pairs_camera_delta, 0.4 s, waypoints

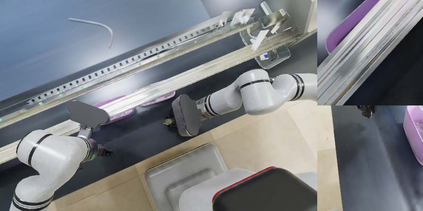R 40 54 684, -48 27 83, -21 -96 19, 20. L -178 139 647, 0 20 98, 91 40 -8, 13. Camera 716, 0 -20 -98

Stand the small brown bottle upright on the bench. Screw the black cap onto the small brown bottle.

R: position x=-50 y=+29 z=-6 rotation rx=-4.3 ry=-16.7 rz=+1.5 grip=-12 | L: position x=-2 y=-2 z=-10 rotation rx=+0.3 ry=-0.3 rz=-1.9 grip=-3
